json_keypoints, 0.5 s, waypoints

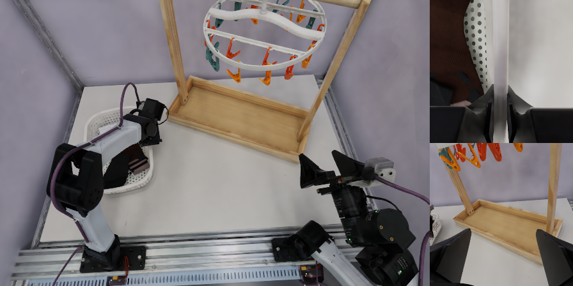R 152 -284 351, 98 13 18, 16 -97 -17, 86. L 403 211 63, 52 24 -82, 20 -97 -15, 11. Camera -126 -29 888, 52 -1 -85, -5 -100 -2
{"right": {"points": [35.4, -300.6, 329.4, 143.7, -233.1, 359.6, 161.1, -335.9, 341.6]}, "left": {"points": [341.1, 182.6, 161.2, 406.2, 196.4, 60.2, 399.9, 226.3, 64.9]}}

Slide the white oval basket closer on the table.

{"right": {"points": [35.4, -300.6, 329.5, 143.7, -233.1, 359.7, 161.1, -335.9, 341.7]}, "left": {"points": [367.7, 176.4, 170.9, 418.6, 230.7, 76.3, 405.9, 245.6, 80.1]}}
